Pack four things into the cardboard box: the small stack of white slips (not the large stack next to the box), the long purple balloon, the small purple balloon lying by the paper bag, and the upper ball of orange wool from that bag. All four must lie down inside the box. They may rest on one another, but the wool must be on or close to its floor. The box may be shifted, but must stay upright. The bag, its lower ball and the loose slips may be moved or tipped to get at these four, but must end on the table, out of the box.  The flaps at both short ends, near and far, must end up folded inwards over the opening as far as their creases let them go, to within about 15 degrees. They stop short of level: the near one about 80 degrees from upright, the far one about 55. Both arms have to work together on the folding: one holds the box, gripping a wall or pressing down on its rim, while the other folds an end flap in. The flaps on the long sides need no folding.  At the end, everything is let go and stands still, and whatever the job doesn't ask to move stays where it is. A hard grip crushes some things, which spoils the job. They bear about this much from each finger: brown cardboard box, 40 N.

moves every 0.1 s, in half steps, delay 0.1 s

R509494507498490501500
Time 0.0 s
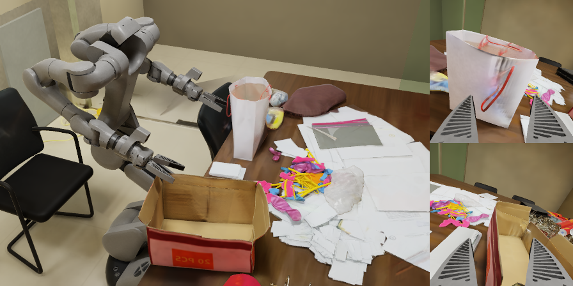C534 R471761587589533469478470407120e340703670 L512763708589534469480469407119e359698744

R518490515497482503500
R520486514498482501500e456524437
R520484514498482501500e451524424
R523488523497478503500
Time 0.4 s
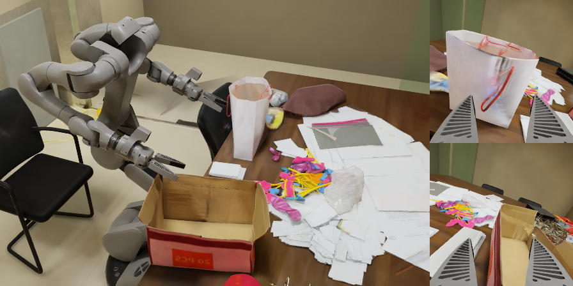C534 R473760588591534477488469406120e336707663 L512763708589534469480469407119e359698744

R525484523497476503500
R521486516496482501500
R523486515496482501500e490538448
R523486517498480501500e492544437
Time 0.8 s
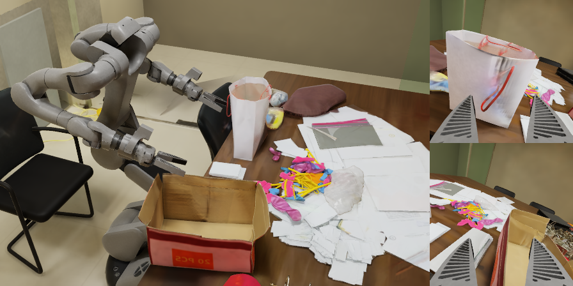C534 R477758592593536490502467406120e332714652 L512763708589534469480469407119e359698744

R525482521496476501500
R521486516496480501500
R523484515496482501500
R523484517498480501500
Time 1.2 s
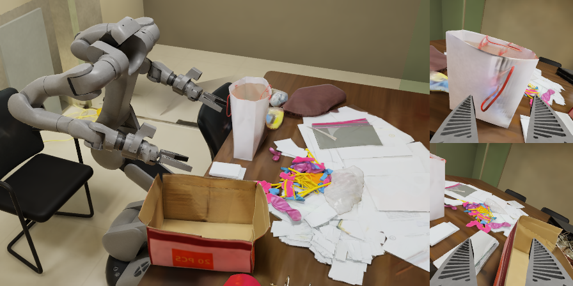C534 R480756595593537502516465408120e331723641 L512763708589534469480469407119e359698744

R525482521496478501500
R520488514496482501500
R521488516496482501500
R523490517495480504500
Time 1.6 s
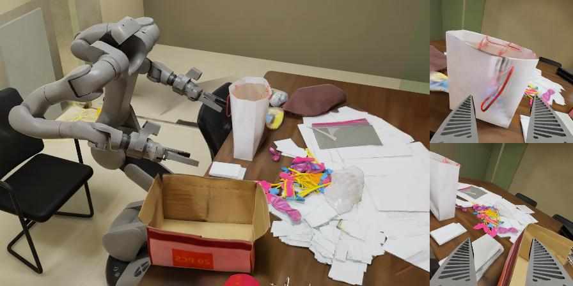C534 R484753599591539514529463412120e334731628 L512763708589534469480469407119e359698744

R524490519495480504500
R523490515495482504500e524524419
R521494516493484505500e523514422
R520500520491486505500
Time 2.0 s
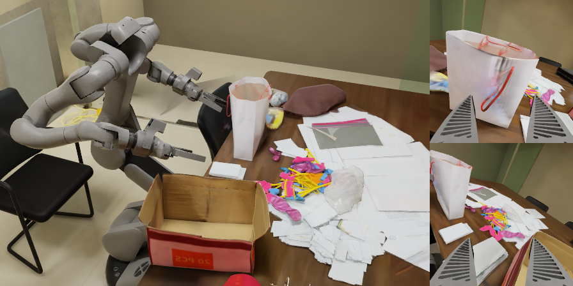C534 R488752602587542524541462417120e339738613 L512763708589534469480469407119e359698744

R521500524491486505500
R520500527492486507500
R517498524493488505500
R517500524491490505500
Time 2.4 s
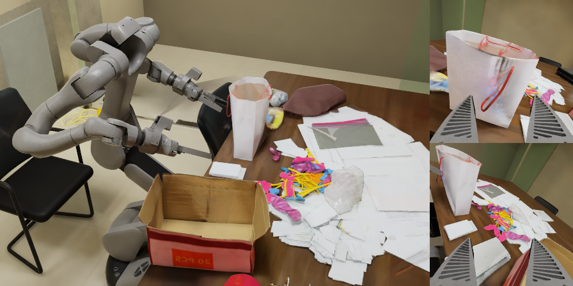C534 R491752606583548529550459424120e345740600 L512763708589534469480469407119e359698744

R516506526490490508500e534496430
R518506527490490508500
R518506527490490508500
R520504525488490507500
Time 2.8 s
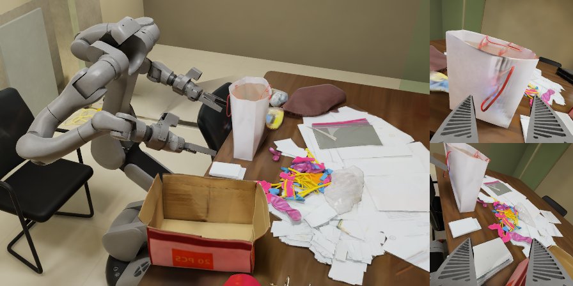C534 R494754611578554531557458429120e352740588 L512763708589534469480469407119e359698744

R514500516491494503500
R512502517491494503500
R514506522491492505500
R519506523490492508500
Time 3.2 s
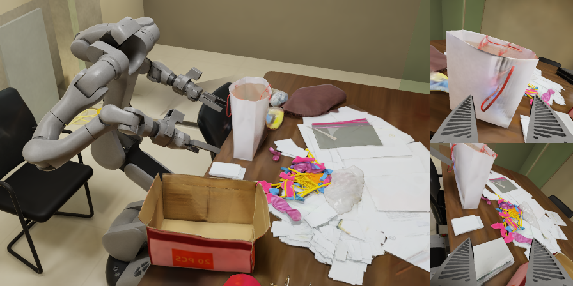C534 R497755615574559531562456435120e361738577 L512763708589534469480469407119e359698744

R520504520488492507500e578472427
R521500518485492505500e580464428
R514500510489494504500
R517496507490494502500
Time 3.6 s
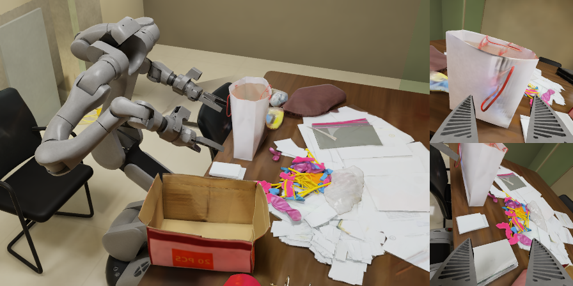C534 R499758620569565531568456442120e375734565 L512763708589534469480469407119e359698744

R517504517491494505500
R523502515488494507500e596460448
R531492508484494504500e603452450
R534488500484494502500
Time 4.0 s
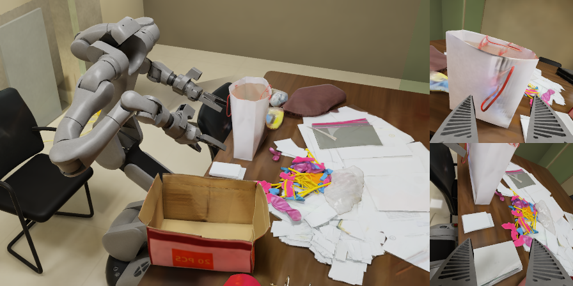C534 R500761626562571532574458448120e390729557 L512763708589534469480469407119e359698744

R532480495489496498500
R530482500489494498500
R521500511489492504500
R531490510487490500500
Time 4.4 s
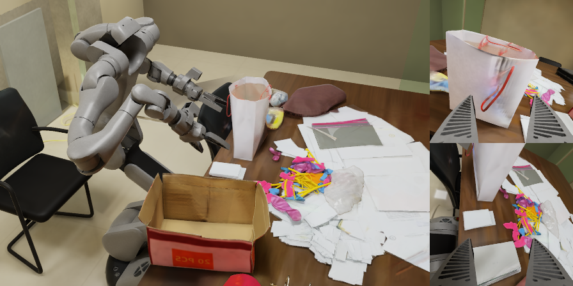C534 R503763628558576529579458455120e405724553 L512763708589534469480469407119e359698744

R536484510487490498500e581444483
R529486509489492500500e568438482
R537478502489490498500
R527492511488484502500
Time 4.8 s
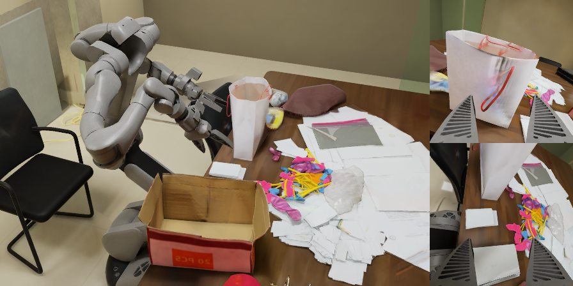C534 R506765631552581528584458466120e420715550 L512763708589534469480469407119e359698744

R528496518488480502500
R524490513491486499500
R522492513491482499500
R513508519491474503500e523450492
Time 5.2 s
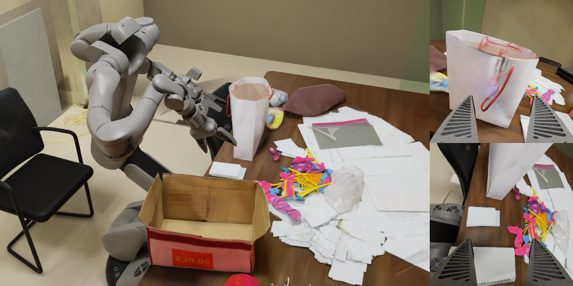C534 R508766634546584528588459478120e427709550 L512763708589534469480469407119e359698744

R516500515492478501500e521452493
R525492510491478499500
R517504517488472502500
R514504516490476502500
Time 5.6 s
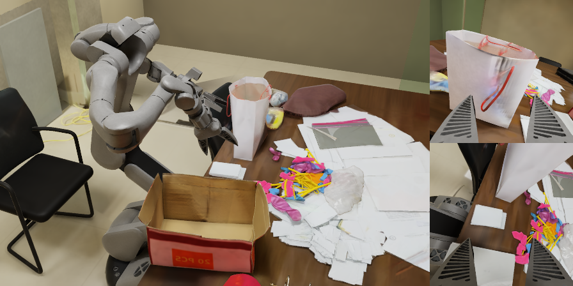C534 R509770637538588530592462496120e431702549 L512763708589534469480469407119e359698744

R513504519492476503500
R511512519491472503500
R510508516491478503500
R509508518491478503500
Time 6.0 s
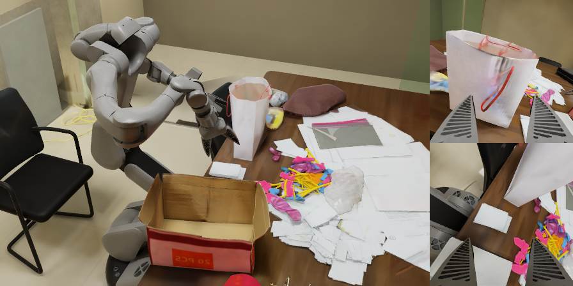C534 R510772640530591530593465515120e437699551 L512763708589534469480469407119e359698744

R511514519489472504500
R509512518491476503500
R509510518491476503495
R509516518489472506495
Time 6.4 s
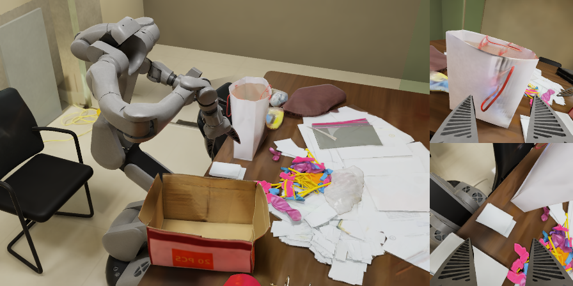C534 R511775644522594528590470532118e444697555 L512763708589534469480469407119e359698744

R508512516491476505500
R509512518491476503500
R509516518489472504500
R508514516491476505500e537468527
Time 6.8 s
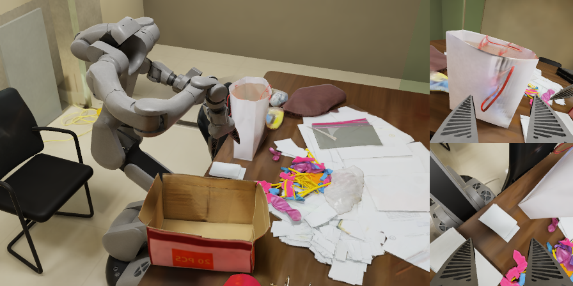C534 R512778647513596525584476549114e451695559 L512763708589534469480469407119e359698744

R508514516491476505500e541462530
R514508521491472503500
R507508519491476503500
R506514517491476503500
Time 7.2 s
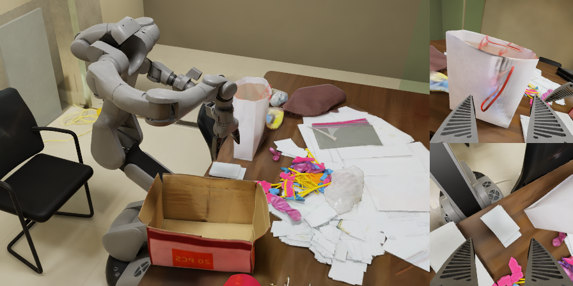C534 R513781650505598520575483564114e459690566 L512763708589534469480469407119e359698744

R507518519489472506500e543468548
R506516517491476505500e537460544
R513506519490476502500
R509512520489472504500
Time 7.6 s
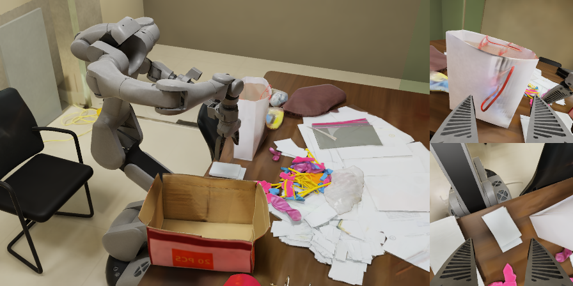C534 R514784653498599514563490577114e466687574 L512763708589534469480469407119e359698744

R504514518491476505500
R501522515493478505500e525478546
R502526510492476503500e523472547
R509516514494474500500
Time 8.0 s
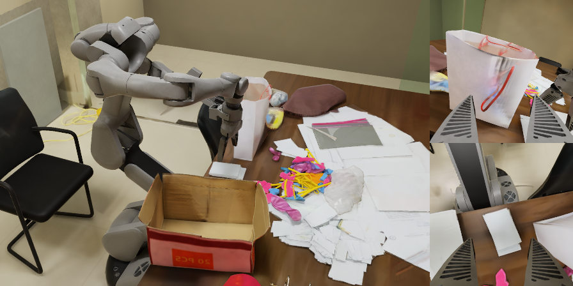C534 R515788655493599508550497587114e472685583 L512763708589534469480469407119e359698744

R504510511496484501500
R499516503498488501500e508484523
R497522499498488501500e507480519
R501512502500486500500
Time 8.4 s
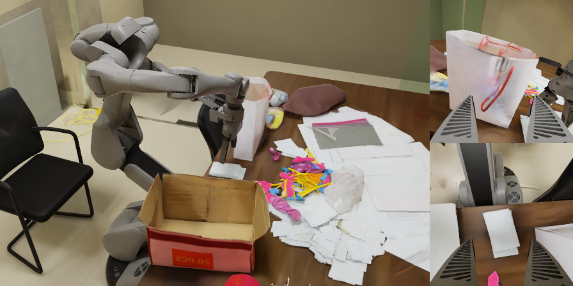C534 R515792656492600505540499592114e474683589 L512763708589534469480469407119e359698744

R499512504500488500500
R500516500498490501500
R498518501498490501500e506490517
R497518499500490500500e505484515
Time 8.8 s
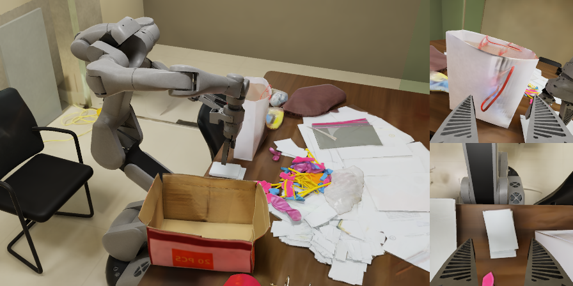C534 R516794657491600504532500595114e475683592 L512763708589534469480469407119e359698744

R501508502500492500500
R503506501500494500500
R500510500500494500500
R497514499500494500500
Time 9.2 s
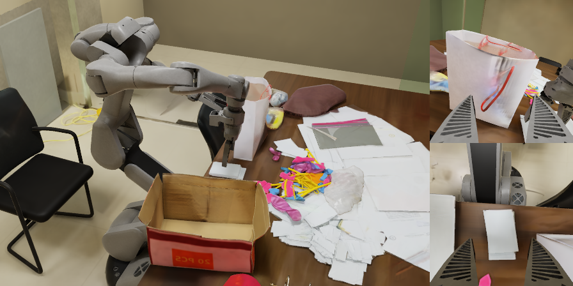C534 R516796657491600503527499596114e476681594 L512763708589534469480469407119e359698744

R497514499500494500500e503494509
R497514499500494500500e504492511
R500506500500492500500
R500508500500494500500
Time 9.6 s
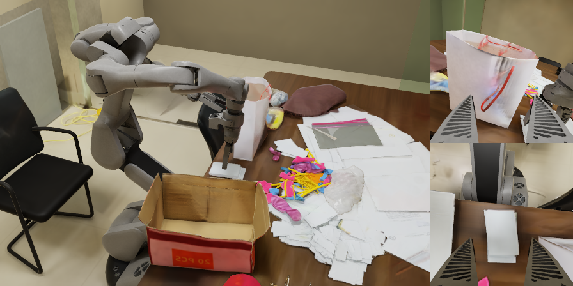C534 R515799657491600503523499597114e476681595 L512763708589534469480469407119e359698744

R501512497497494499500
R497514499498494501500
R497512499500494500500
R499508498
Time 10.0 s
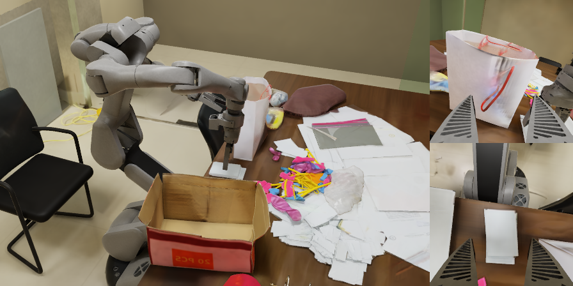C534 R515800657491600502520500598114e477682597 L512763708589534469480469407119e359698744

R497504499
R497504497
R497504497
R499502496
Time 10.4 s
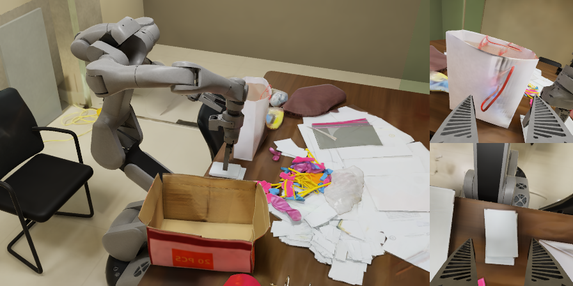C534 R515800657491600502519499598114e477682597 L512763708589534469480469407119e359698744

R499502498
hold
R502514499
R504524499
R502530499
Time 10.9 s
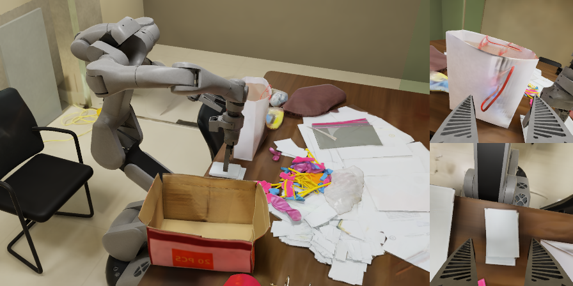C534 R516802656491600502519500598114e477683597 L512763708589534469480469407119e359698744

R501528502
R499528503
R497528503
R496528501
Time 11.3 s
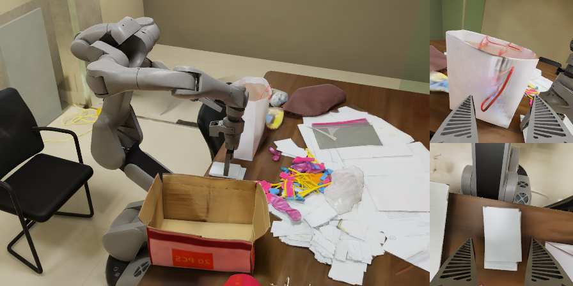C534 R516808656491600502519500598114e477687598 L512763708589534469480469407119e359698744

R499524503
R499520503
R501512502500500500460
R503504501498500501460
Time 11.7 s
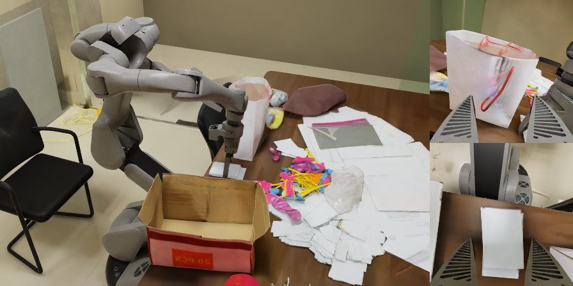C534 R515812656491600502518500598105e477690598 L512763708589534469480469407119e359698744

R501500502500500500462
R498500501500500500475
R498500501500500500475
R500500500500500500475
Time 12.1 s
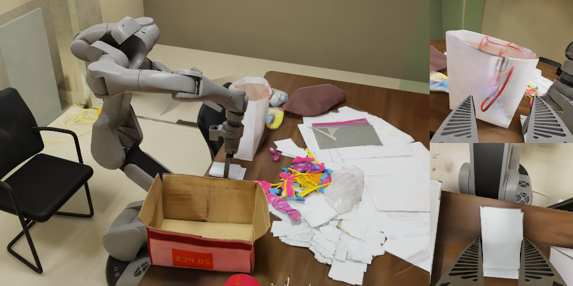C534 R515813657491600502518500598082e477691599 L512763708589534469480469407119e359698744

R500488500
R500476500
R502466499
R505462502
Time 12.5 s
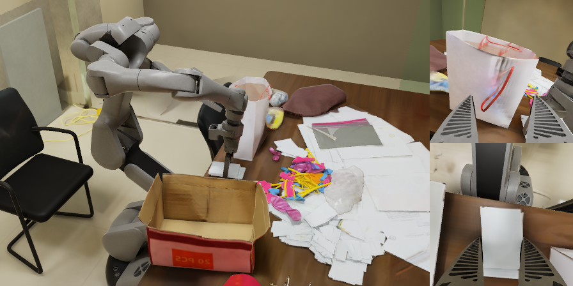C534 R515811656490600501518500598082e477689598 L512763708589534469480469407119e359698744

R505462502
R504464499
R503464497
R502464495
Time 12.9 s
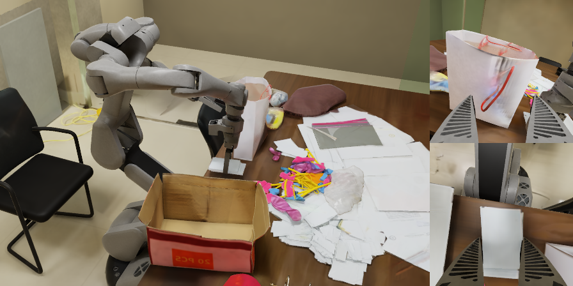C534 R515805655490600501518500598082e477685597 L512763708589534469480469407119e359698744

R501464497
R501464497
R501462497
R501462496
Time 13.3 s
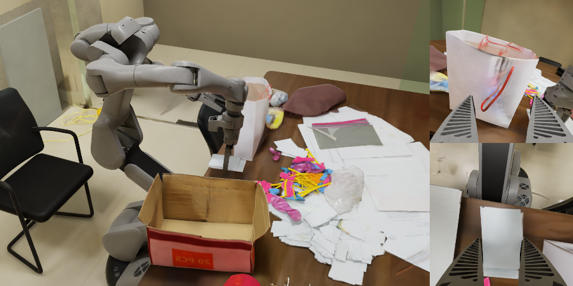C534 R515799654490600501518500598082e476681595 L512763708589534469480469407119e359698744

R501464496
R502474499
R500474500
R499470498
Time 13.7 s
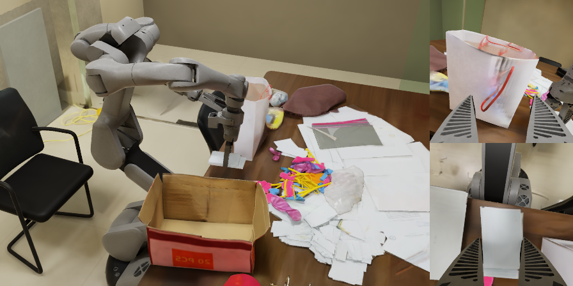C534 R515794652491600501518500598082e475677593 L512763708589534469480469407119e359698744

R501464497
R501462497
R501462497
R501464496
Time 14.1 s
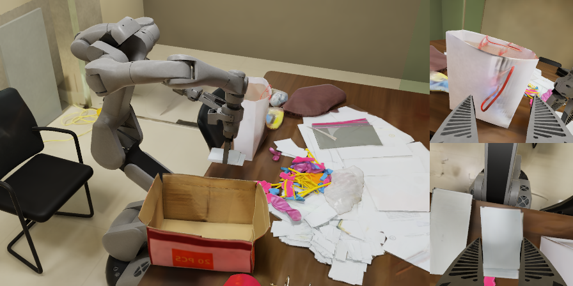C534 R514789651490600501518500598082e474673591 L512763708589534469480469407119e359698744

R500476500e496474501
R501488504e499482504
R501494502
R501496504
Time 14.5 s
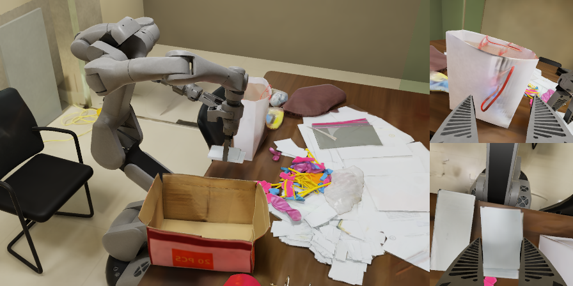C534 R514786650491600502518500598081e474670591 L512763708589534469480469407119e359698744

R499496504
R499496504
hold
hold
hold
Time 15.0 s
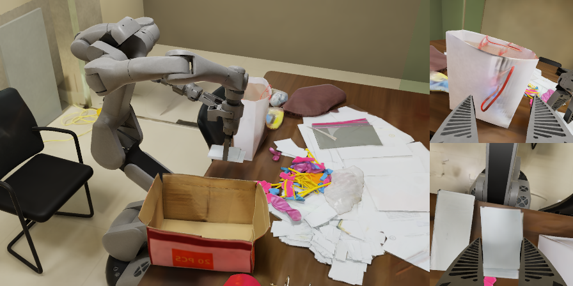C534 R514785650491600502518500598081e474670591 L512763708589534469480469407119e359698744

R497492492501504502490
R492484484499508503490
R490480474498512501490
R493480475498512501490
R495480474498512501490
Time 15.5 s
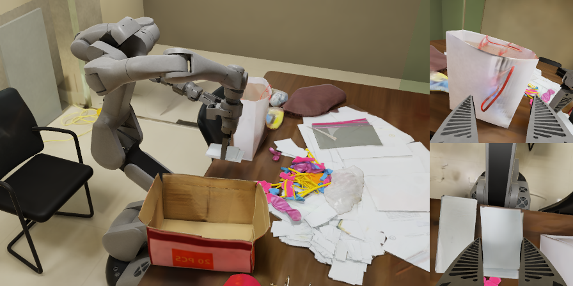C534 R512782648489599502524500597081e472667588 L512763708589534469480469407119e359698744

R496484478498510501490e488472491
R496484476498510501490e488470491
R494480479500510500490
R494478479500510500490
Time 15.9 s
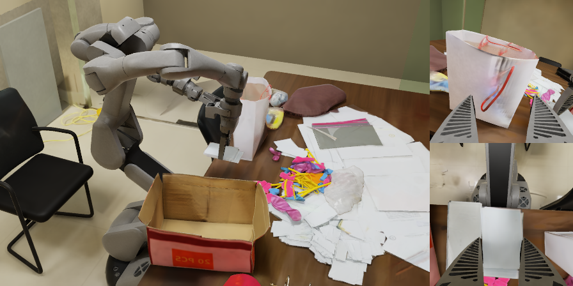C534 R510779644488599503530501595081e470662586 L512763708589534469480469407119e359698744

R494478477498512501490
R493480475498512501490
R492480473498512501490
R492480473499512503490
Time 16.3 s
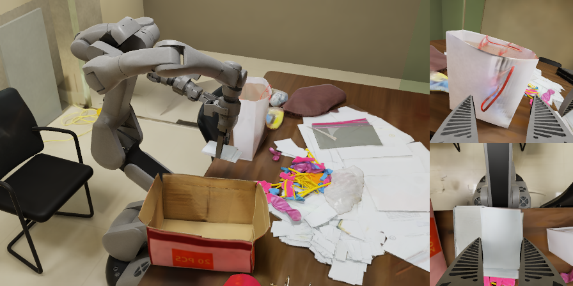C534 R509775640488599503537502593081e467658583 L512763708589534469480469407119e359698744

R494482479498510501490e485472495
R494484479498510501490e484468497
R494480479498510501490
R494478477500510500490
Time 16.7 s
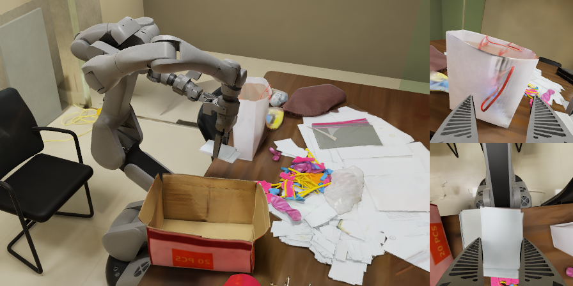C534 R507772636486599504544503590081e464654581 L512763708589534469480469407119e359698744

R493480475500510500490
R493480475498512501490
R493480475499512503490
R493480475499512503490
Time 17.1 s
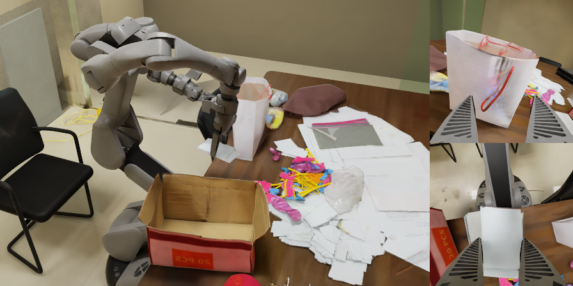C534 R505768632486599505550503587081e461650578 L512763708589534469480469407119e359698744

R493482479498510501490e483472500
R492482477498510501490e481468500
R494480479498508501490
R492480477500510500490
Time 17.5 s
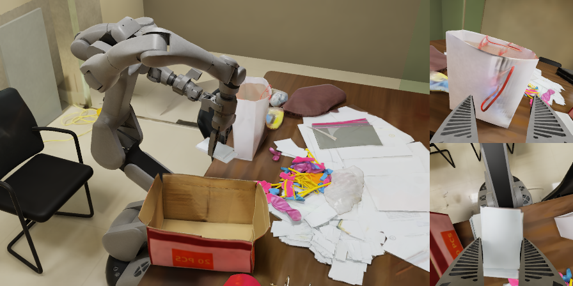C534 R503764628485599505556504583081e457646577 L512763708589534469480469407119e359698744

R489480476499512503490
R491480476499512503490
R493482475498510501490
R490482474498512501490e476472498
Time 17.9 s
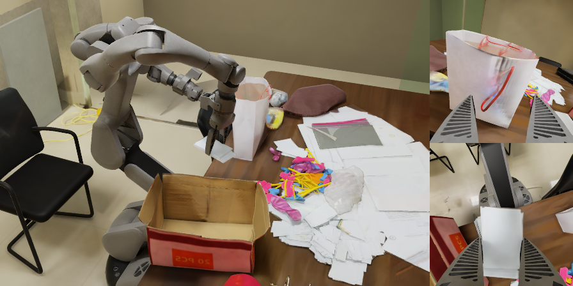C534 R501760624484599506562505579081e454643575 L512763708589534469480469407119e359698744

R493484479500510500490e480472503
R493482481500508500490
R490484478498508501490
R489484474499510503490
